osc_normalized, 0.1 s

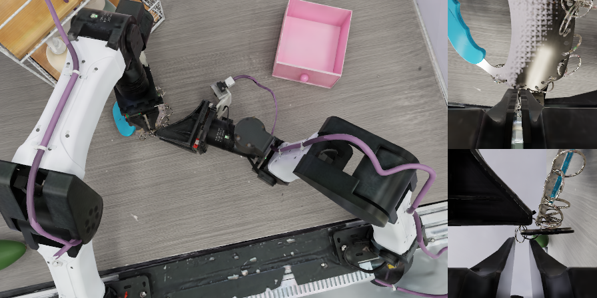R 315 104 93, 52 85 -6, -7 -3 -100, 17. L 346 135 94, -14 4 -99, 11 -99 -6, 2. Camera 149 21 745, 16 -4 -99, -21 -98 1

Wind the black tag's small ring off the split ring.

[0.000, 0.000, 0.000, -0.004, 0.003, -0.034, 0.58, -0.012, 0.013, -0.001, 0.001, 0.001, 0.108, 1.00]
